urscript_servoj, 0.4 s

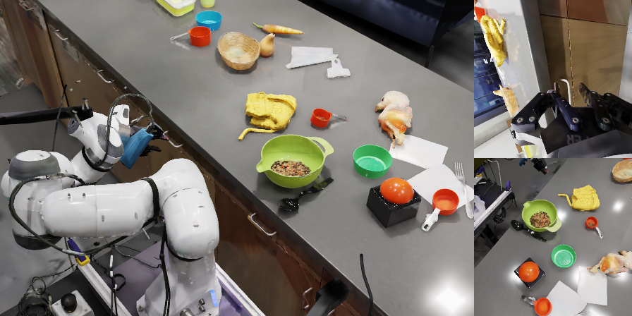R joints -26 -80 113 -127 43 150 -12, 242 512 -23, 77 -4 -63, -62 17 -77, 45. Camera -421 -673 1138, 47 56 -68, 77 -64 0
servoj([-0.4476, -1.4035, 1.9783, -2.2132, 0.7524, 2.6162, -0.2110])
rq_move(126)

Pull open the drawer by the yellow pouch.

servoj([-0.5780, -1.5478, 2.0088, -1.9757, 0.5825, 2.5981, -0.1463])
rq_move(128)
